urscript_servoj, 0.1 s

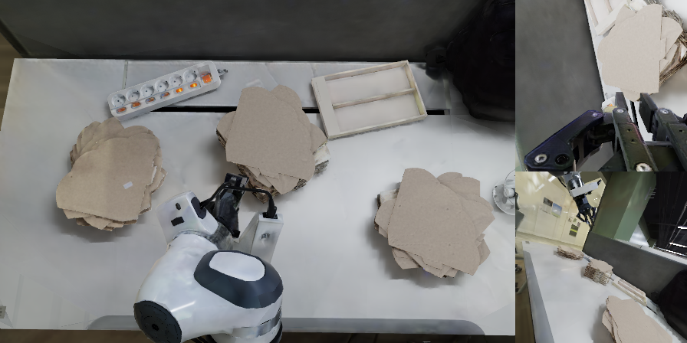R joints 38 -20 -4 -145 -65 138 9, 485 198 386, 70 -26 -67, -63 23 -74, 20. Camera 255 167 1193, 30 0 -95, 0 -100 0
servoj([0.6619, -0.3470, -0.0763, -2.5302, -1.1359, 2.4005, 0.1530])
rq_move(196)

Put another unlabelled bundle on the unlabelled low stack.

servoj([0.6546, -0.2501, -0.0515, -2.5103, -1.2703, 2.3987, 0.3283])
rq_move(197)
